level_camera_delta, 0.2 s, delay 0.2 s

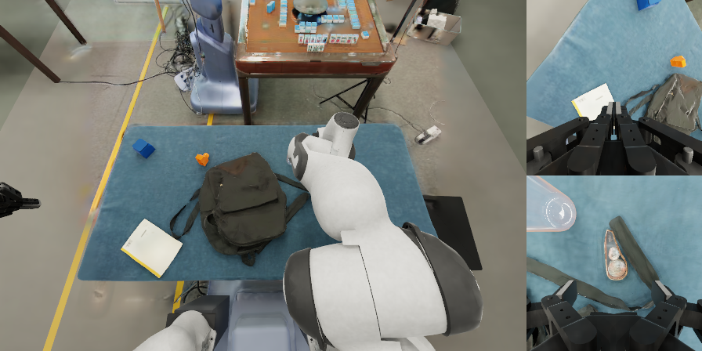R 218 800 364, -1 100 0, 100 1 4, 85. L -641 545 151, 35 91 22, 71 -41 57, 1. Camera 890, -1 92 39, 100 1 0

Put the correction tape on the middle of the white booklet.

R506506505500500498501 L500500500500500500499
